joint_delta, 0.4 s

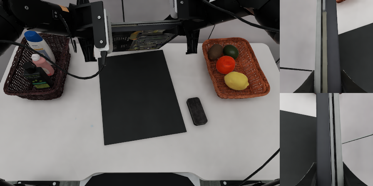R joints 17 97 -93 33 56 -98, 406 -76 324, 40 62 -67, 82 8 56, 22. L joints -21 90 -83 -27 46 87, 386 82 331, 51 -55 -66, -82 -9 -57, 23. Camera -3 2 688, 49 0 -87, 0 -100 0

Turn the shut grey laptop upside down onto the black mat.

R499462437494556559478 L493468426522552427477
